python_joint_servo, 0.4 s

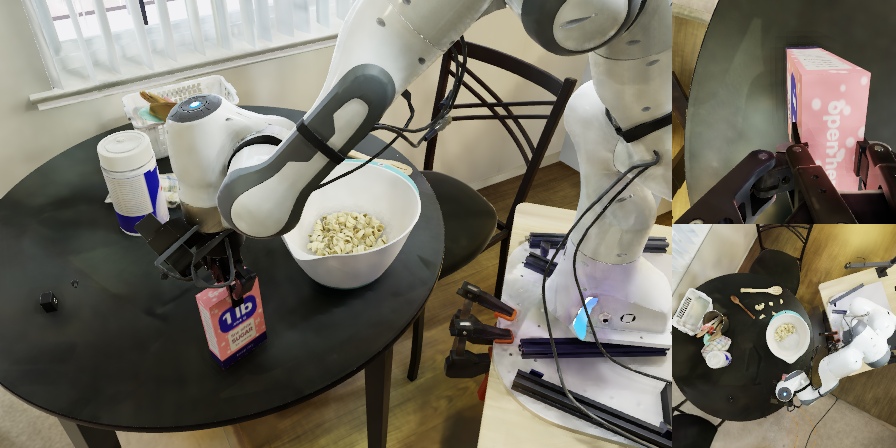R joints 45 27 -21 -114 12 138 136, 558 248 150, 0 -1 -100, 88 -48 0, 31. Camera 185 801 839, 25 -72 -64, -95 -32 0
arm.servo_j([0.780, 0.464, -0.374, -1.982, 0.206, 2.415, 2.376])
arm.gripper.move(0.031)

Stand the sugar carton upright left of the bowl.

arm.servo_j([0.767, 0.474, -0.360, -1.999, 0.228, 2.445, 2.360])
arm.gripper.move(0.000)
